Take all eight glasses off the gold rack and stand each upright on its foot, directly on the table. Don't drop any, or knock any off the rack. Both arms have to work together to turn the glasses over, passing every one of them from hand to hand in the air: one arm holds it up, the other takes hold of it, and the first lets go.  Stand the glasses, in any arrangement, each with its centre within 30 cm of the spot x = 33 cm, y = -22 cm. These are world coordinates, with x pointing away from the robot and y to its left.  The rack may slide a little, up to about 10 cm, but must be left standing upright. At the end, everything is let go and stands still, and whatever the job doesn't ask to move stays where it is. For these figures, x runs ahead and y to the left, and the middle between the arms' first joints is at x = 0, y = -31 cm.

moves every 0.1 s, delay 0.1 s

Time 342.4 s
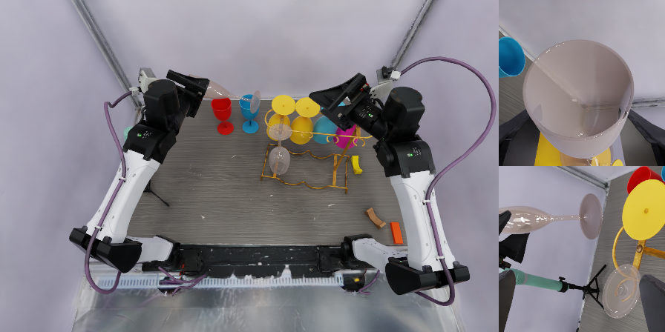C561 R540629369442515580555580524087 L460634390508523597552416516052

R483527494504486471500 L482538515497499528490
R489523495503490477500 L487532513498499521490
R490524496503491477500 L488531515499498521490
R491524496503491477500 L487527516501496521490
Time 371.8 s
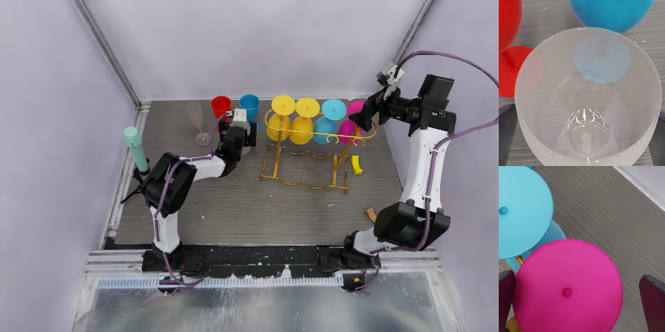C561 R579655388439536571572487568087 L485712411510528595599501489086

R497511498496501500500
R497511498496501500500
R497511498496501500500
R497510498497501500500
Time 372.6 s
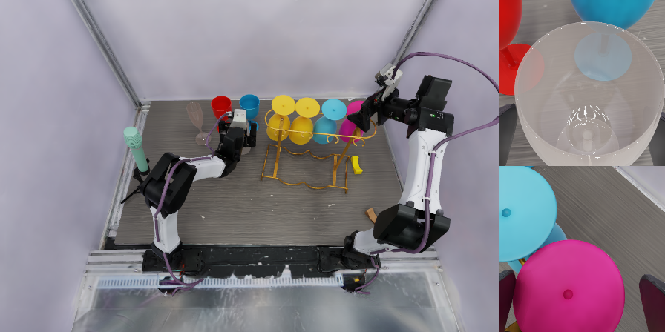C561 R578655387440536571572486568087 L485713411510528595599501489086

R501509499496501501500
R501509499496501501500
R500506498496500501500
R500493500
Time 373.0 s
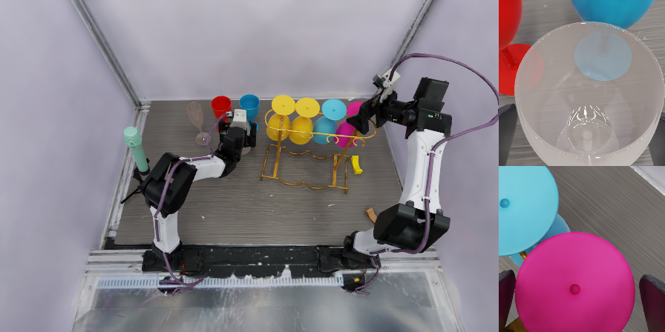C561 R578658387441540570573490567087 L485713411510528595599501489086

R499484501503499500500
R500478501504499499500
R500476501505499499500
R500474501507499498500
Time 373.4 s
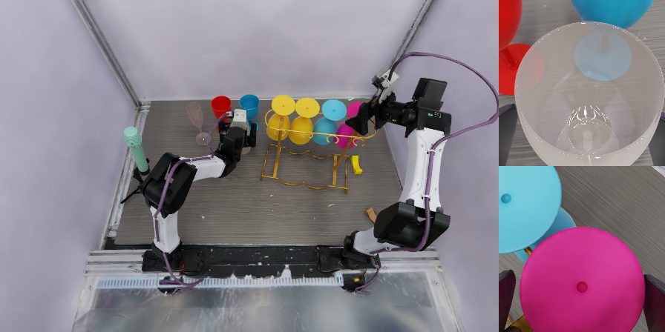C561 R578660386441542568574494567087 L485713411510528595599501489086

R499475502508498498500
R499476503508498499500
R499476504509498499500
R499477505509498498500
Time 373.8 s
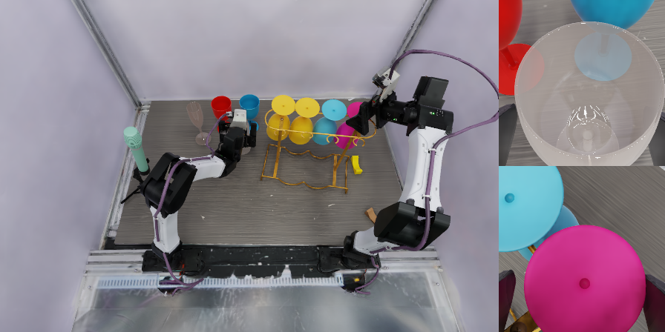C561 R578659385441543568574496567087 L485713411510528595599501489086

R499478505509498498500
R499478505509498498500
R499479504508498499500
R499485503507498499500
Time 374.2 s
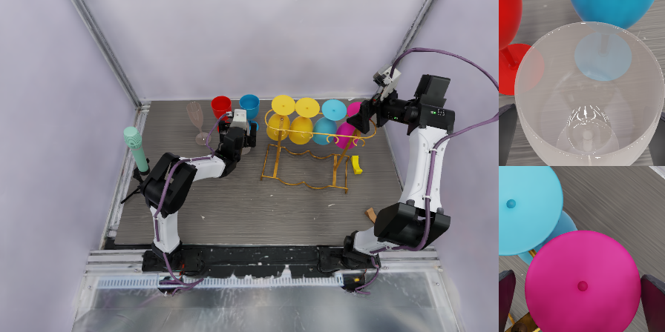C561 R578656385441542569574493567087 L485713411510528595599501489086

R499490503505498500500
R499495502503498500500
R499497500
hold
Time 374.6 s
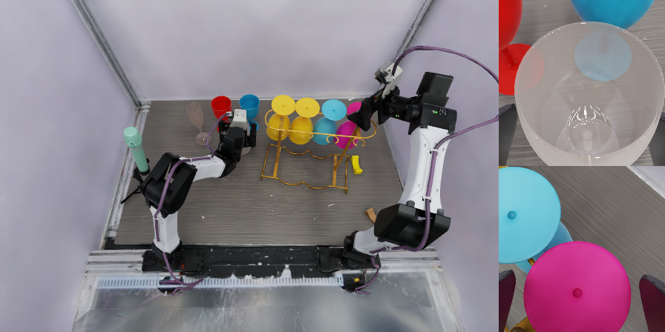C561 R578653386441540570573490568087 L485713411510528595599501489086

hold
hold
hold
hold
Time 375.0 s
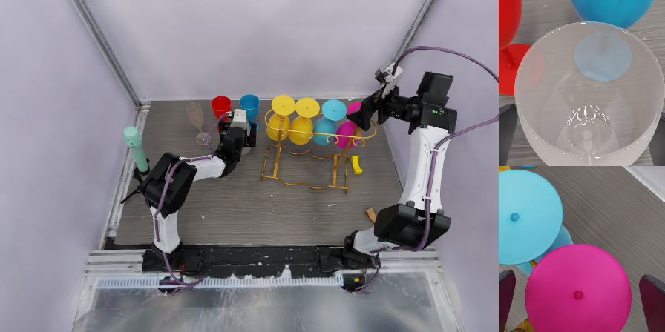C561 R577653386440539570572489568087 L485713411510528595599501489086

R501502500
R501504500
R501507501
R501510501
R501513501
R501516500
R500515499
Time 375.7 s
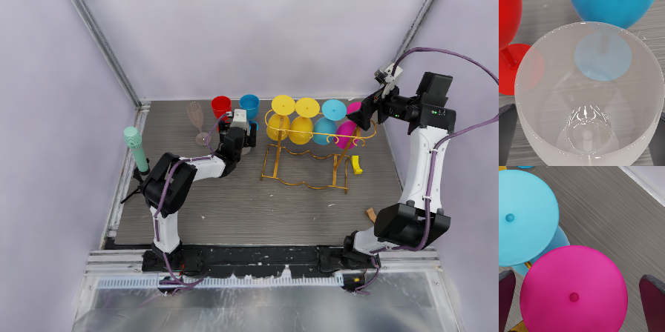C561 R578654387440538570572488568087 L485713411510528595599501489086

R500511498
R500508497
R499506496
R499506496
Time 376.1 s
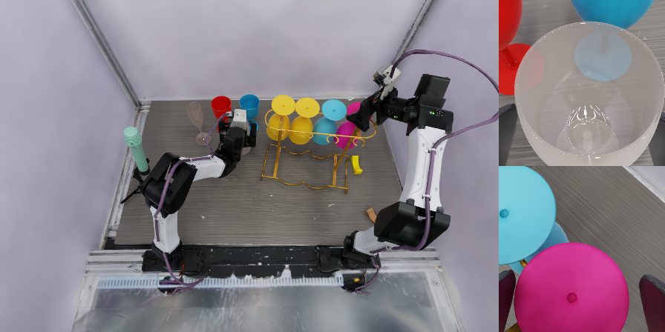C561 R578656388440539570572488568087 L485713411510528595599501489086

R499506496
R499506496
R499504496
R499501496
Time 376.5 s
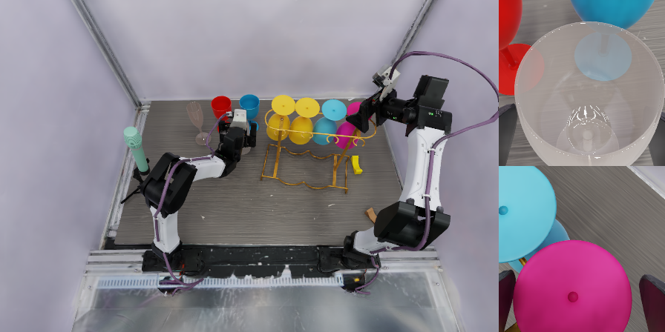C561 R578658387440539569572490569087 L485713411510528595599501489086

R500498497
R500499499
hold
hold
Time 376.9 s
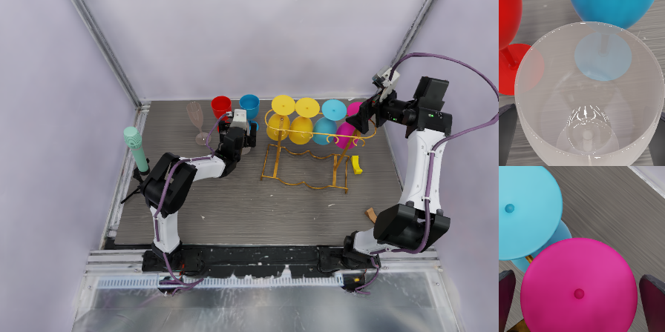C561 R577657387440539570572489568087 L485713411510528595599501489086

R501502501
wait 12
R500501501500500500495
R500501501500500500495
hold
hold
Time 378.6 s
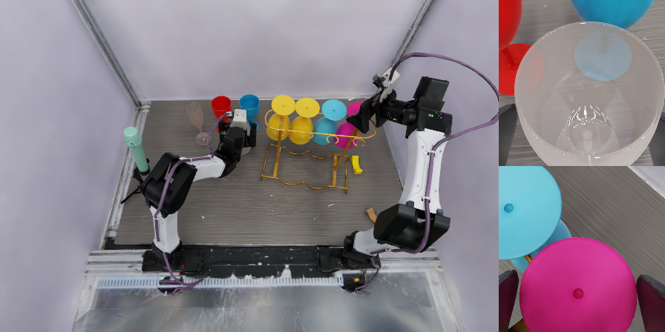C561 R578657387440539570572489568083 L485713411510528595599501489086

hold
hold
R500500500500500500480
R500500500500500500480
R500500499500500500485
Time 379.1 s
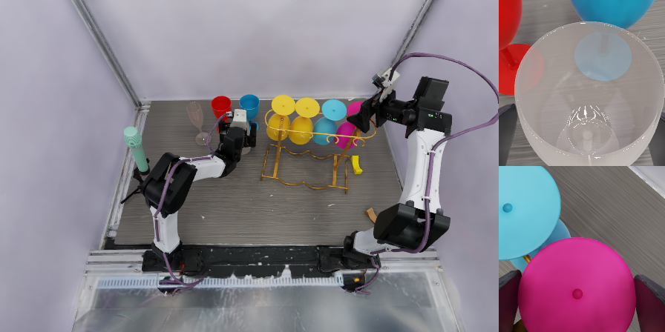C561 R578657387440539570572489568076 L485713411510528595599501489086

R500500499500500500488
R500500499500500500488
R500500499500500500488
R500498499499500501490 L500501497
R500497498 L500502494
R500492500 L500503484
R500487502 L498502476
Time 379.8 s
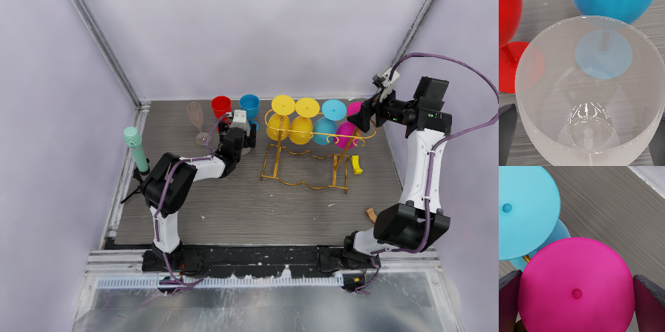C561 R578657387440539570572489568075 L485714410510529595599502489086

R500486508 L499489469
R500485513500501500490 L499471467503498497500
R499486516 L498449474505497495500
R499487518 L495442479504496494500
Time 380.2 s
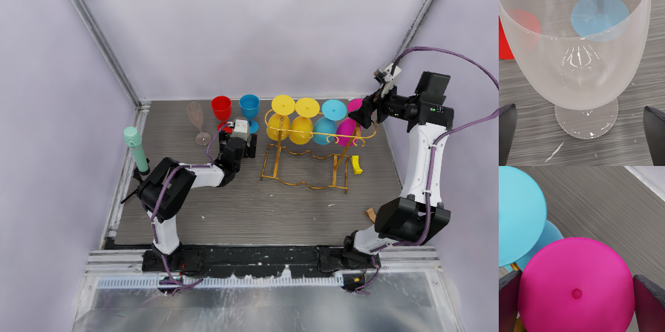C561 R579656390440539569572491568075 L485715401512531594599504487086

R499488518 L493454484501496496500
R502485525502502500490 L492462484498496494500
R507481532503503502490 L494465484496497491500
R508480529504504501490 L496470488496498492500
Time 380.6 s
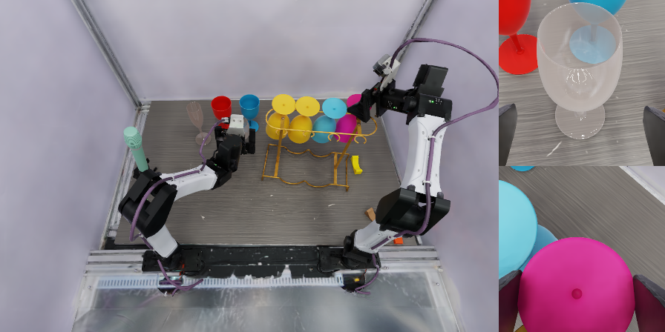C561 R579655395439539569572493569075 L484701396512526596599498488086

R515472533505507505490 L498463488497498485500
R520462536507509509490 L500460487498499479500
R521446541509512515490 L501460483497499474500
R519440541508514520490 L501456481497500471500
